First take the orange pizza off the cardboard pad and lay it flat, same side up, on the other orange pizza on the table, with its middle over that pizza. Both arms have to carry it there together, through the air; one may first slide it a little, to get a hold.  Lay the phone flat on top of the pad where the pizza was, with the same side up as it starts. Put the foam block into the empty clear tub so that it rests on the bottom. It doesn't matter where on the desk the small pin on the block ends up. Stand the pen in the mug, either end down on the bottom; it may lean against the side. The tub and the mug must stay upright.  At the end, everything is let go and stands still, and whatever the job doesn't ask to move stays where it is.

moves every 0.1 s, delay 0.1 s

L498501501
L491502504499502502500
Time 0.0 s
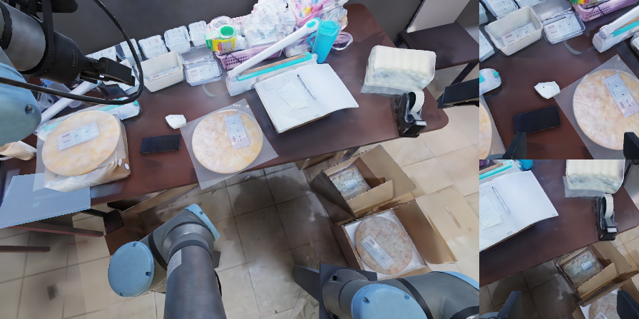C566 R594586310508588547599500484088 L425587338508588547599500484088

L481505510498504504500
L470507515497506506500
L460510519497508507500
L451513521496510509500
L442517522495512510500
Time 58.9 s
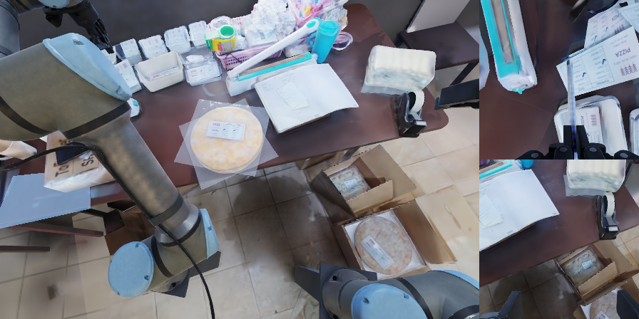C566 R593587310508588547599500484088 L362633423499600504477495597007

L393493459502482487493
L405492464502484489493
L414494459503485490493
L406492447504483488493
L377487424506476486493
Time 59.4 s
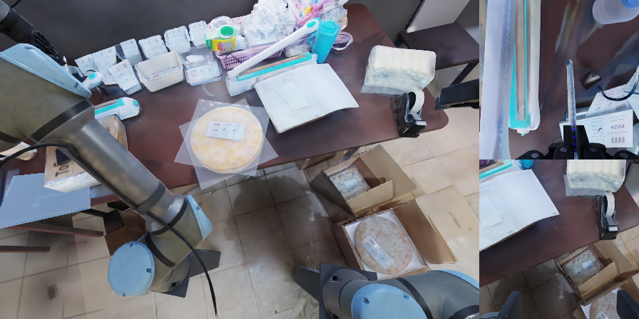C566 R593587310508588547599500484088 L321629405515598510453498588007

L392487422507478487493
L405487422508479489493
L417488424508482490493
L430489429507483492493
L443491437506486494493
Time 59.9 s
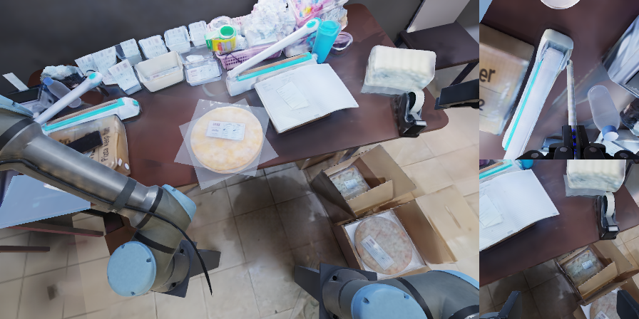C566 R593587310508588547599500484088 L275622369526592529426500568007

L456493448505488495493
L469495462504492497493
L482498477503495498493
L493501491
L499502498
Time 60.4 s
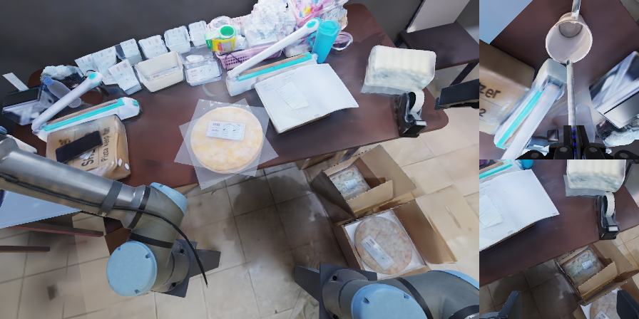C566 R593587310508588547599500484088 L259619349526588539417500556007

L500500501
hold
hold
hold
hold
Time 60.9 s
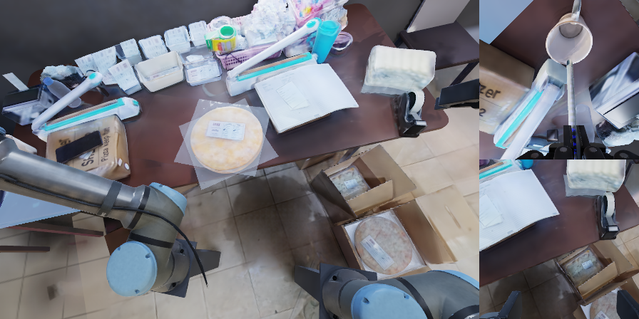C566 R593587310508588547599500484088 L259619349526588539417500556007

L500502501
L500504500
L499510500
L499513499
L498514499
L498514498
L498515498
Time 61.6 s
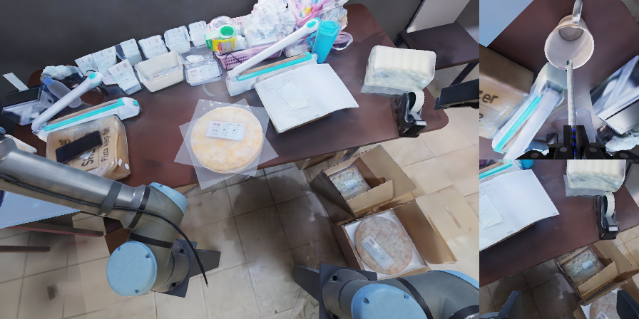C566 R593587310508588547599500484088 L259625349526588539417500556007

L498515498
L498515498
L498514498
L498514498
L498514498
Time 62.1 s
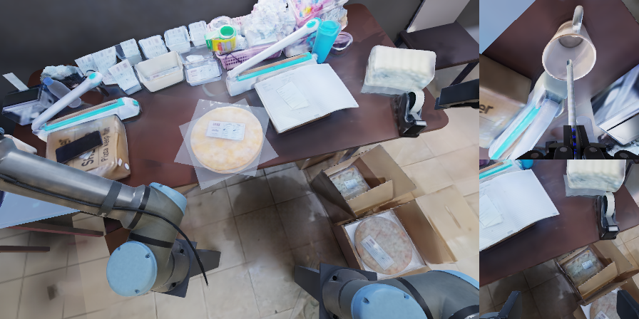C566 R593587310508588547599500484088 L258632349526588539417500556007

L498515498
L499515498
L499515499
L499515499
L499515499
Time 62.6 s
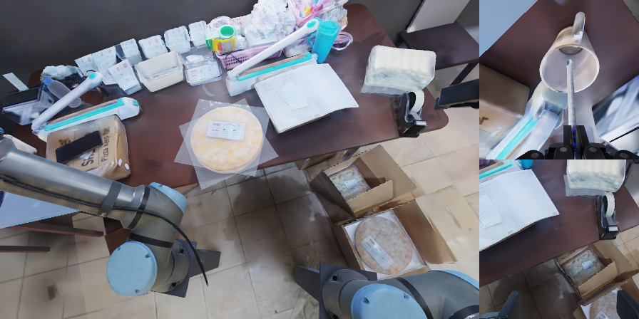C566 R593587310508588547599500484088 L258639348526588539417500556007

L500515499
L500515499
L500515499
L499515499
L499516499
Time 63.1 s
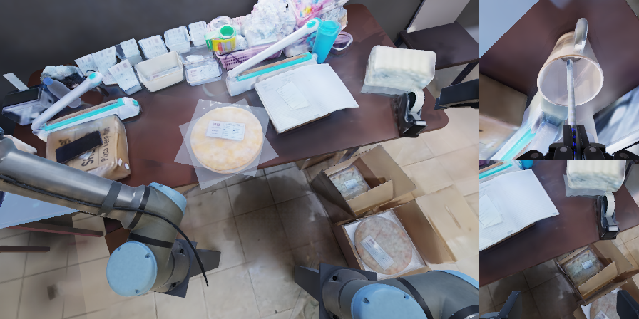C566 R593587310508588547599500484088 L258646348526588539417500556007

L499516499
L500519499
L500519499
L500519499
L500518499
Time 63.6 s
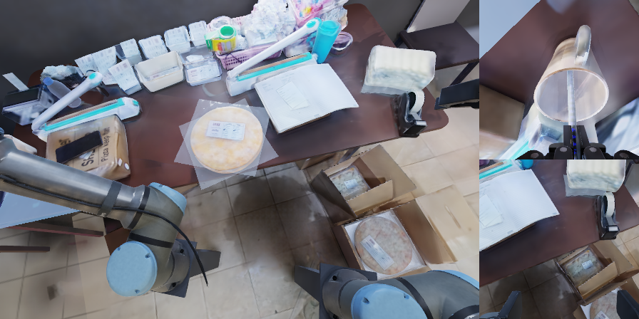C566 R593587310508588547599500484088 L258653348526588539417500556007

L500518499
L499515499
L499513499
L499509499
L500507499
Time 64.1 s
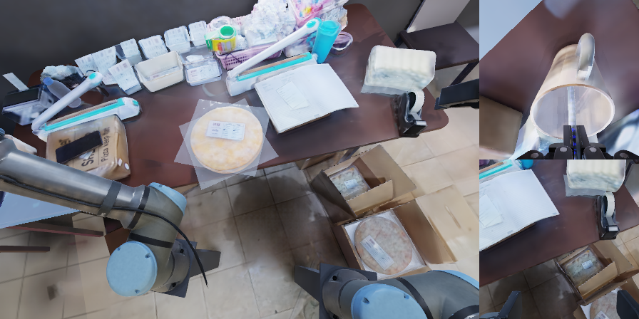C566 R593587310508588547599500484088 L258659348526588539417500556007

L500505499499500500519
L500504499499500499519
L500503499500500499519
L500502500500500500509
hold
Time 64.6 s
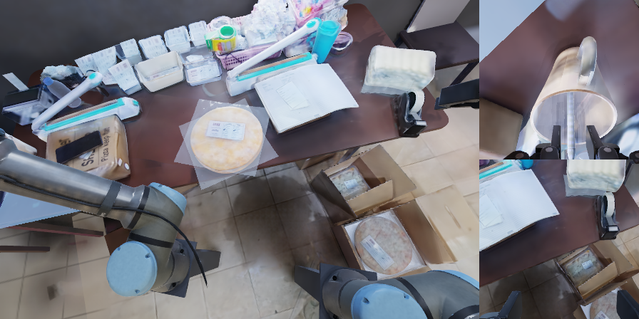C566 R593587310508588547599500484088 L258660348527588539417500556026

hold
L500498500
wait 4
L500495500
L500491500
L500479500
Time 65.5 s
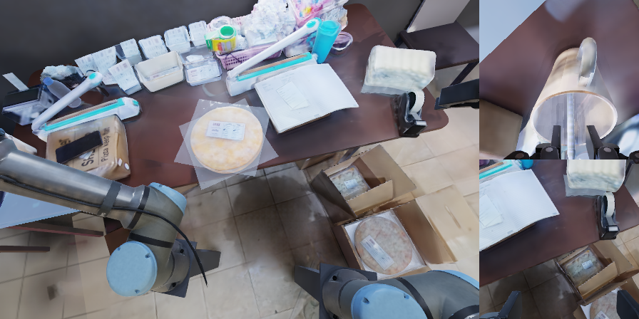C566 R593587310508588547599500484088 L258660348526588539417500556026

L500471500
L500465500
L501466500
L511462500
L521457499
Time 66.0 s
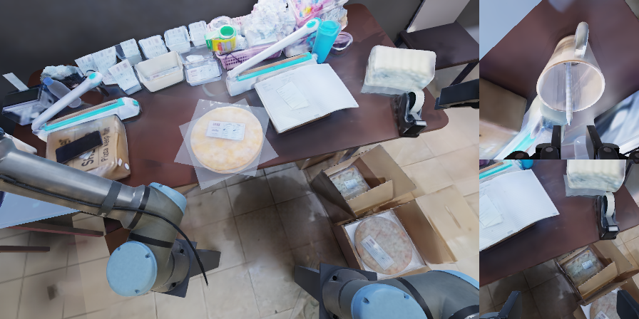C566 R593587310508588547599500484088 L258646348526588539417500556026

L529453498
L529453498
L519471499
L508489500
L501502500
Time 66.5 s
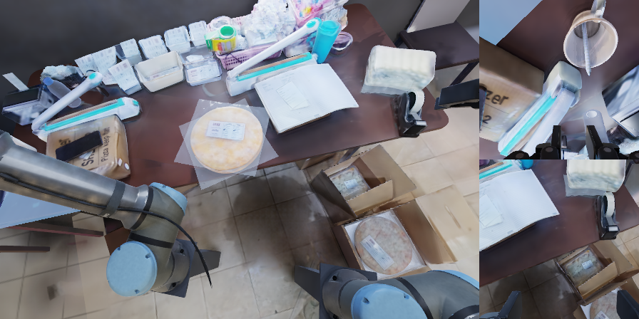C566 R593587310508588547599500484088 L268627347526589539417500556026

L501502500
L501502500
L501502500
hold
hold
hold
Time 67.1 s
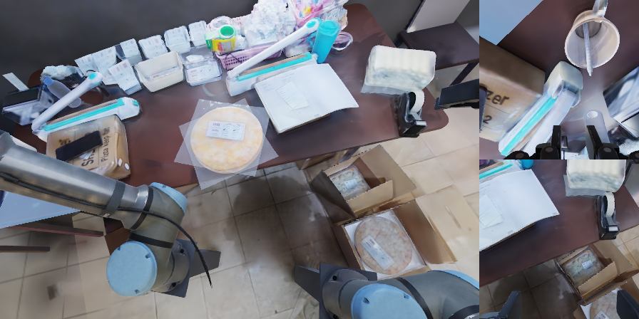C566 R593587310508588547599500484088 L268628347526588539417500556026

hold
hold
hold
hold
hold
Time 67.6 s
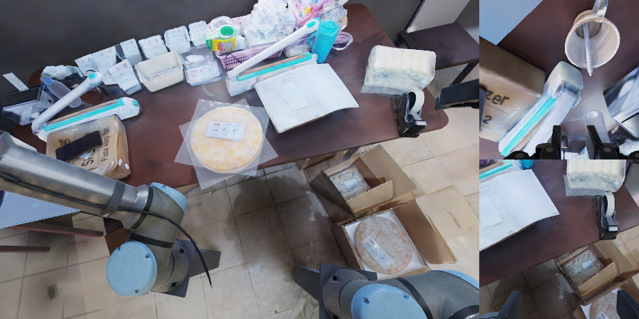C566 R593587310508588547599500484088 L268628347526588539417500556026

hold
hold
hold
hold
hold
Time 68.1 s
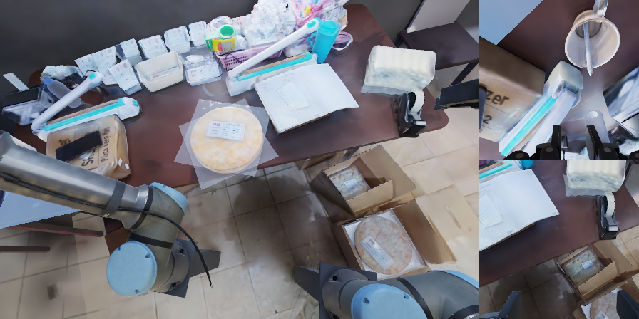C566 R593587310508588547599500484088 L268628347526588539417500556026

done
